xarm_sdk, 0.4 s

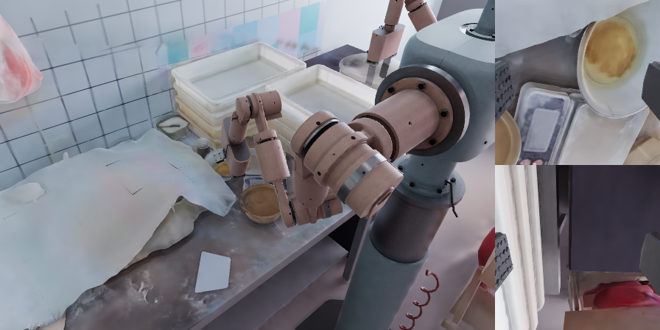R 428 -407 252, 1 1 -100, 4 -100 -1, 82. L 489 237 118, 37 -13 -92, 86 -32 40, 82. Camera -238 761 898, 59 -48 -65, -63 -77 0
right.set_servo_cartesian([427.6, -407.3, 251.8, -179.2, -0.7, 2.2])
right.set_gripper_position(849)
left.set_servo_cartesian([489.2, 237.0, 118.5, 156.7, -0.5, 69.8])
left.set_gripper_position(850)

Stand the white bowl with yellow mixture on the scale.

right.set_servo_cartesian([427.6, -407.4, 251.9, -179.2, -0.7, 2.3])
left.set_servo_cartesian([495.3, 230.1, 103.2, 156.4, -0.2, 70.0])
left.set_gripper_position(357)
